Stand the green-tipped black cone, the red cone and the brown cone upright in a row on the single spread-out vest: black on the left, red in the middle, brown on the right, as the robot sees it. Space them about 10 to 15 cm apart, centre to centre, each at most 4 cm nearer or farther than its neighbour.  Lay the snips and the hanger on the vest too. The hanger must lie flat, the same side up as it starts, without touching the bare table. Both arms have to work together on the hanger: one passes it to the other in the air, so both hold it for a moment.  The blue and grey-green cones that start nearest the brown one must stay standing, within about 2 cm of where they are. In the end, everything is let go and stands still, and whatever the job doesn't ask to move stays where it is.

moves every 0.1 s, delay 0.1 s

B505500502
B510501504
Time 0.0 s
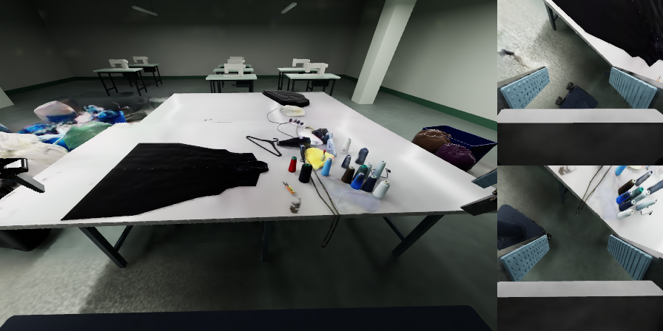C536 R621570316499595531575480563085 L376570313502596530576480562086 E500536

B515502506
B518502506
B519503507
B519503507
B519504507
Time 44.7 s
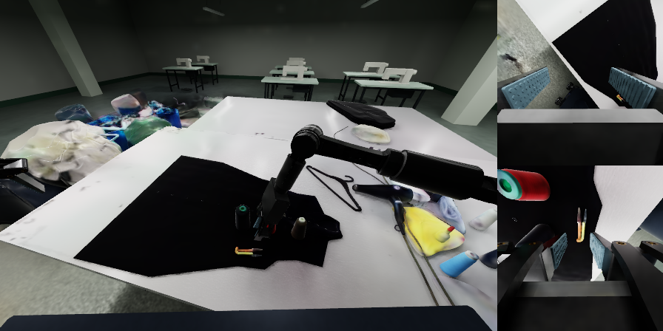C536 R509633334473596500503501400038 L376573312502596530576480562086 E500536

R546481524508481495500
R550496528509479494500
R553505531510478493500
R553510531510478493500
R552512532510478493500
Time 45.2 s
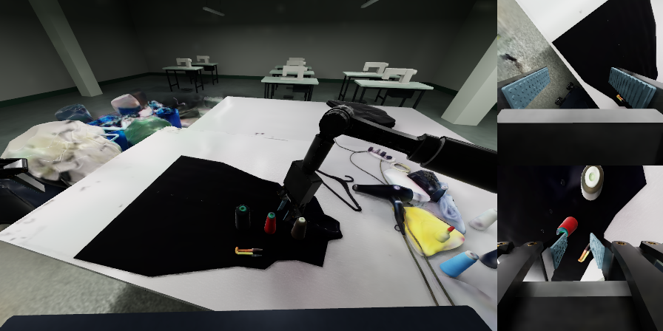C536 R531627347481598506538513408038 L376573312502596530576480562086 E500536

R553514532510478493500
R552514531509478493500
R552513531509479494500
R552513532510479494500
R553514532510478493500
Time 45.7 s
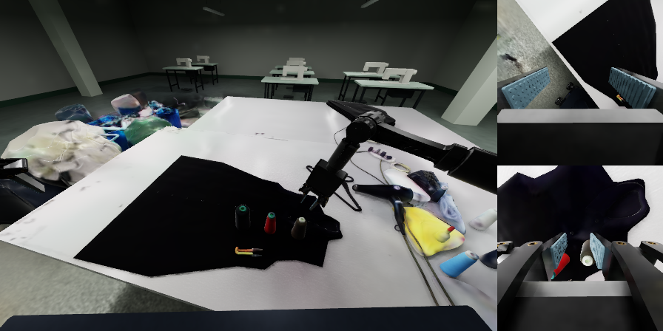C536 R562635366488597520578522442038 L376573312502596530576480562086 E500536

R552513531509479493500
R553513531509479494500
R554514532510478494500
R554514532510479494500
R552513531510479494500
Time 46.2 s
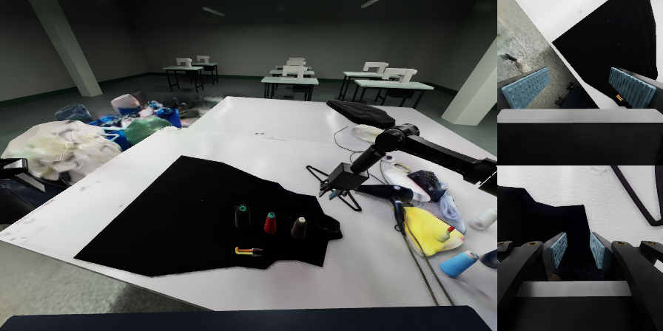C536 R586641382488594532597519482038 L376573312502596530576480562086 E500536

R553514531509479494500
R553514531509479494500
R548513528509480494500
R544512526508482495500
R531509518505488497500
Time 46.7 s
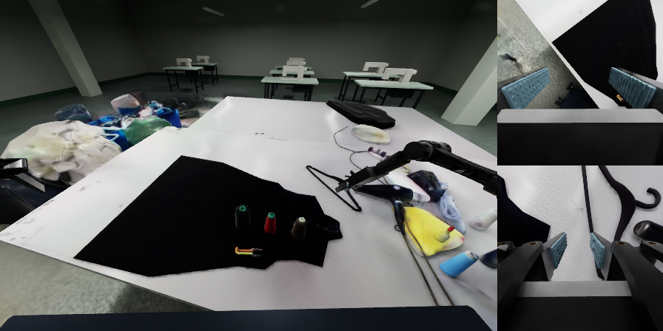C536 R616649401483588544595504530038 L376573312502596530576480562086 E500535

R518505511503494499500
R507502505502497499500
hold
hold
hold
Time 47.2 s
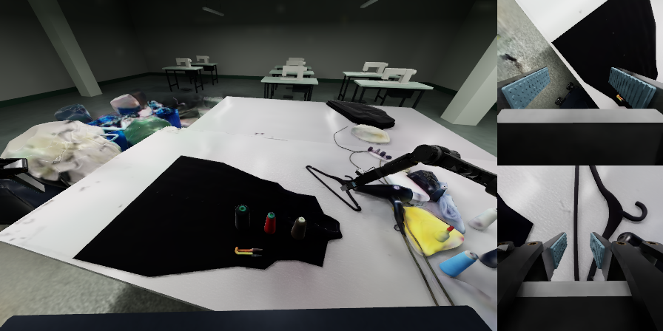C536 R623650406480586546592500539038 L376573312502596530576480562086 E500535

hold
R497508502499500501500
R494515505
R491524509
R490530512500501500500
R492525511
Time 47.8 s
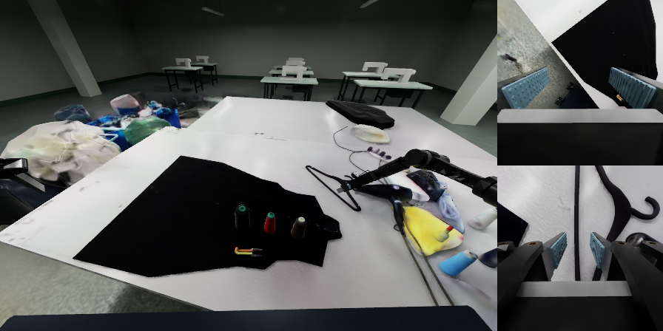C536 R620658408480587546592501539038 L376573312502596530576480562086 E500535

R495518509
R497511506
R497506502
R499502501
hold
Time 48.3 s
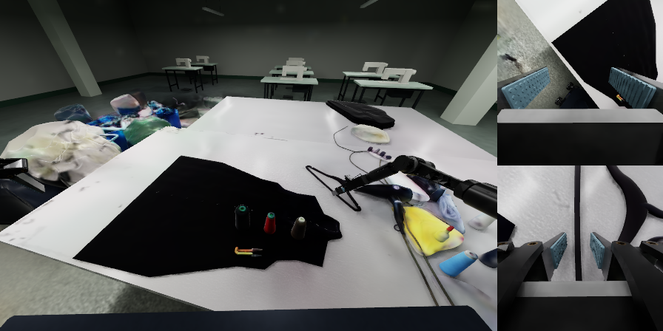C536 R618665412480587546593501538038 L376573312502596530576480562086 E500535

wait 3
R500501500
R500502499
R500502500
hold
R500502500
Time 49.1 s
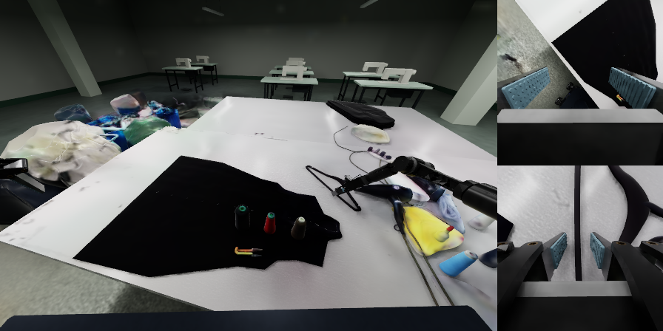C536 R618666412480587546592501538038 L376573312502596530576480562086 E500535

R500502500
R500502500
hold
R500500500
hold
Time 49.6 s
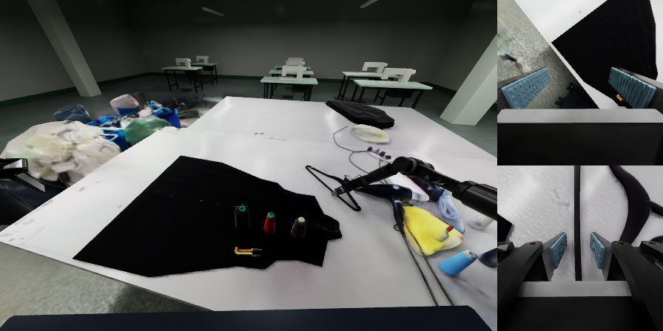C536 R618666412480587546593501538038 L376573312502596530576480562086 E500535

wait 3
R500498500
R500498500500500500462
R500499500500500500462
R500500500500500500473
R500500500500500500491
R500500500500500500491
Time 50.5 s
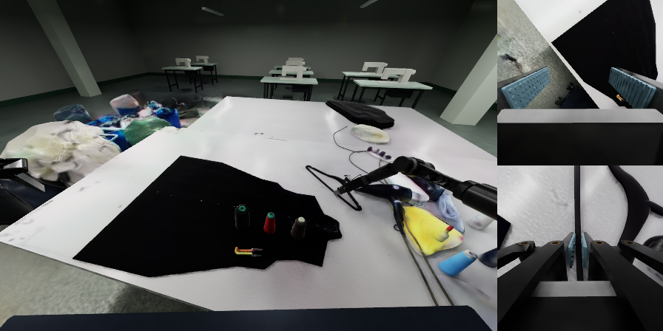C536 R619666412481587546592501538010 L376573312502596530576480562086 E500535

R500500500500500500491
R497496501
R493493501
R489488501
R487484501
R490478501
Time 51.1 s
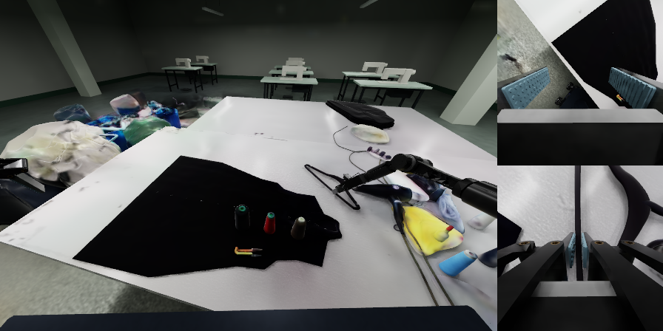C536 R615663412480587546593501538010 L376573312502596530576480562086 E500535

R493473501
R497484501
R500495501
hold
hold
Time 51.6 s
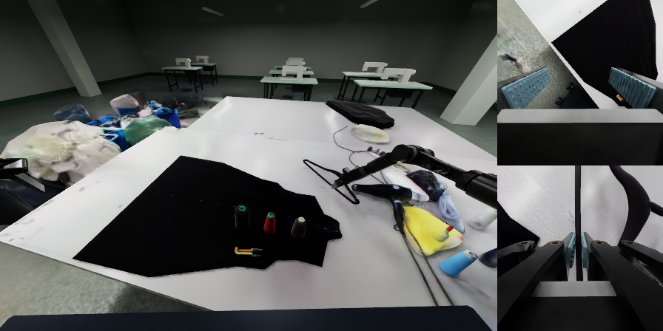C536 R612654413480587546592501538010 L376573312502596530576480562086 E500535

R498493499 L505502503499499500500
R495486497 L510504506499498499500
R483477491500497500491 L522508512497496498494
R473470486500494500491 L532511517495493497494
R462474480500489500491 L538514519495493497490
R451479475501486500491 L541515521494493497500
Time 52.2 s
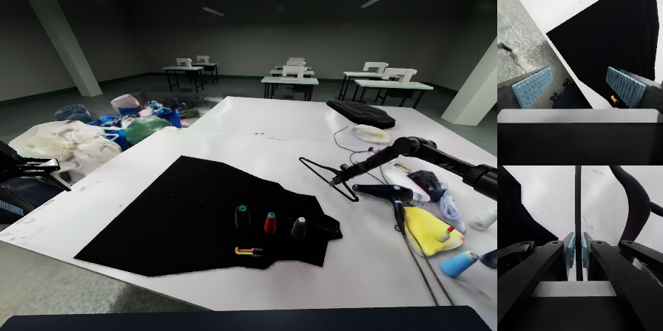C536 R603645407477587544590501544010 L387577318503597525569480570078 E500535

R447485472501486500491 L542516522494492497494
R446489472500486500491 L542516522494492497500
R446491472500486500491 L541515522494492497493
R445490472500486500491 L542515522494493497495
R445491471500486500491 L543516522494493497492
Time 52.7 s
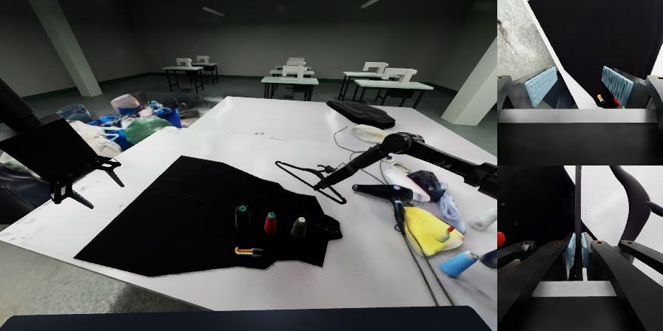C536 R578639394467587538577501564010 L407584329506599516556484581069 E500535

R444491471500486500491 L543516522494492497500
R444491470500485500491 L543516522494492497493
R445491471500486500491 L542516522494492496500
R445491471500486500491 L542516521495492496493
R443490470500485500491 L543516521494492497500
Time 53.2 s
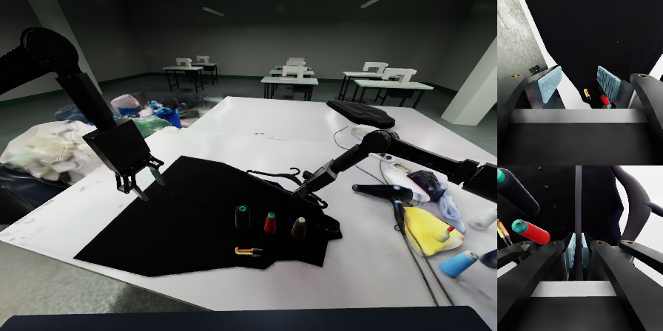C536 R546633376458587527556501583010 L431593343512599506540490591056 E500535

R444490470500486500491 L543517521494491497492
R445491471500486500491 L542518520494491496495
R444491470500486500491 L542521517494492496493
R443491470500486500491 L542524515495493497500
R447492472501486500491 L538525510497496498500
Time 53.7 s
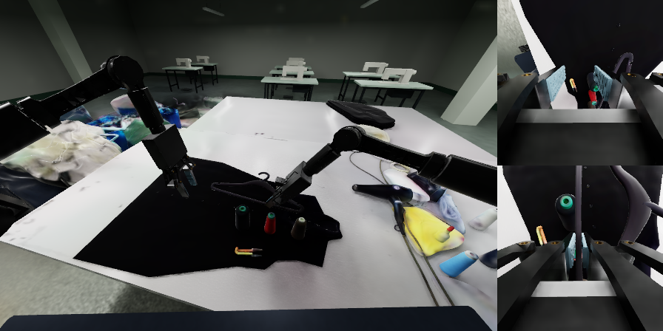C536 R517628359452587515532501595010 L453603354518598498524498597044 E500535

R452492475500488500491 L533526505
R466495482500492500491 L522520501
R478497487500494500491 L513514499
R490498495 L505507500
R497499499 L501501500
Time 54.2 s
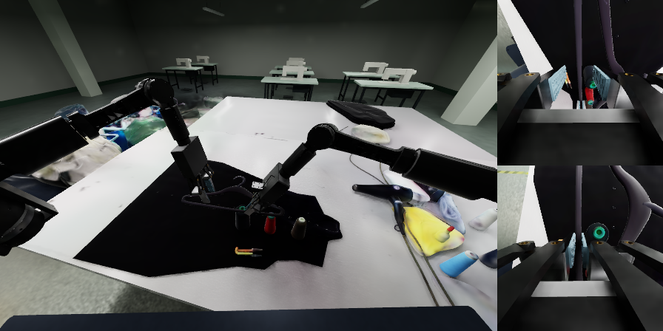C536 R499626349450587507516501599009 L465613356520598496521499598043 E500535

hold
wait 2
L502509499499499500500
L503518497
L505526496499500500494
L506532496500500500494
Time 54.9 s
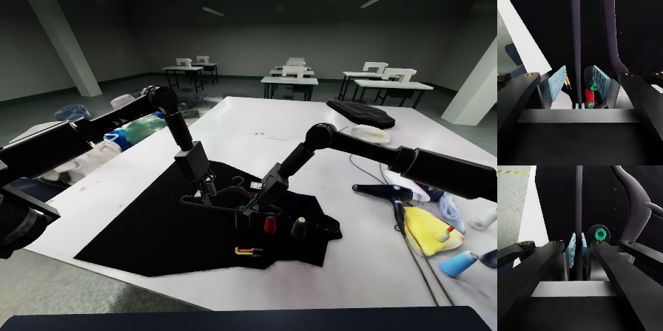C536 R498625349450587507516501599009 L467619355520598496521500598042 E500535

L505524498
L502513499
L501505500500500500490
L500502500500500500490
L500500500500500500481
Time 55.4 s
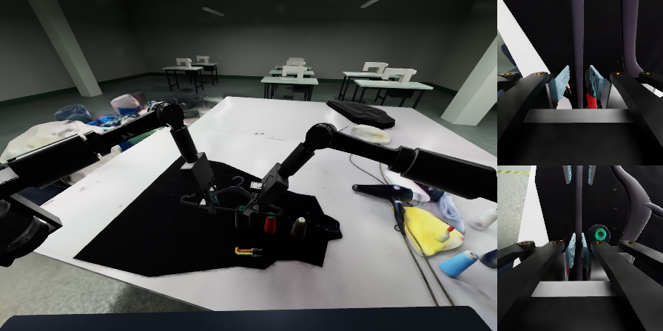C536 R498625349450587507516501599010 L469627354520598496521500598028 E500535

L500500500500500500484
L500500500500500500486
L500500500500501500491
L500500500500501500495
L500500500500501500495
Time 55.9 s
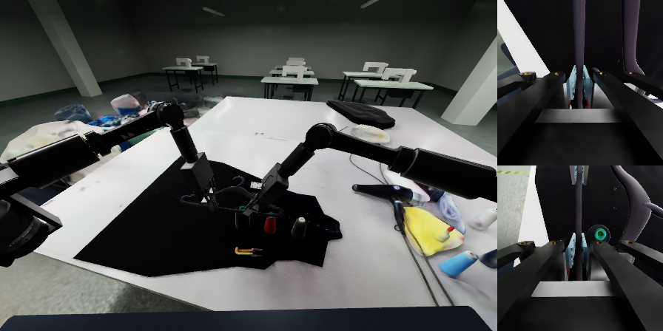C536 R498625349450587507516501599010 L469627354520598496520500598011 E500535

L500500500500500500495
hold
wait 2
R501500500500500500536
R501500500500500500536
R500500500500501500531
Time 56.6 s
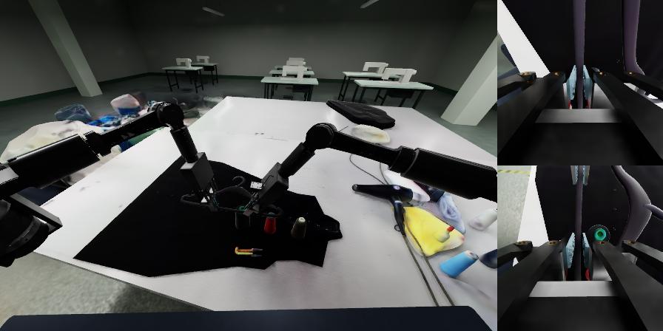C536 R498625349450586507515501599023 L469627354520598496521500598011 E500535

R500500500500501500512
hold
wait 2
R500492500
R501485500
R507474499500500500505 L496494500
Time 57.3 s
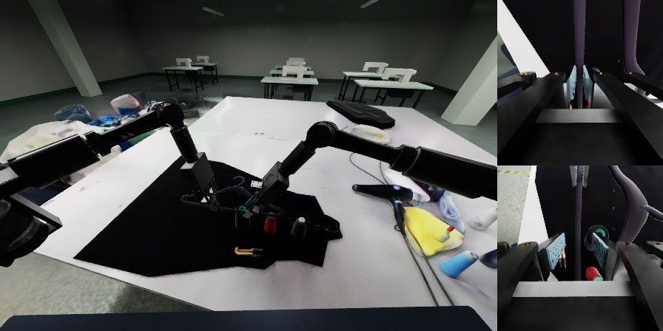C536 R498623349450587507516501599043 L469627354520598496521500598010 E500535

R513466498500500500505 L492488501
R520470498500500500517 L477488503500501500491
R524478497500500500515 L463490505
R526486496500500500525 L448503507500501500491
R527491496501500500517 L441515508
